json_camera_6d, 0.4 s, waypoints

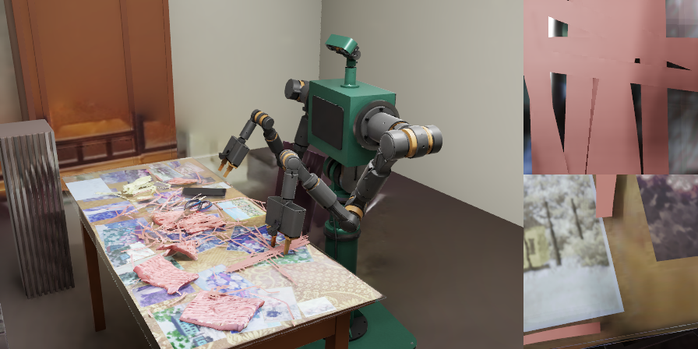R -165 -14 2319, -52 85 13, -33 -34 88, 72. L 58 233 1750, -14 96 24, -61 -27 74, 57. Camera 832, 0 -94 -34
{"right": {"position": [-0.165, -0.014, 2.319], "rotation": [-0.789, -0.409, -0.460, -0.334, -0.343, 0.878], "gripper": 0.072}, "left": {"position": [0.058, 0.233, 1.750], "rotation": [-0.779, 0.043, -0.625, -0.611, -0.274, 0.743], "gripper": 0.057}}

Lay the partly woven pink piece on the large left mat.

{"right": {"position": [-0.165, -0.014, 2.319], "rotation": [-0.788, -0.409, -0.459, -0.334, -0.343, 0.878], "gripper": 0.072}, "left": {"position": [0.060, 0.216, 1.744], "rotation": [-0.780, 0.042, -0.625, -0.610, -0.274, 0.743], "gripper": 0.054}}
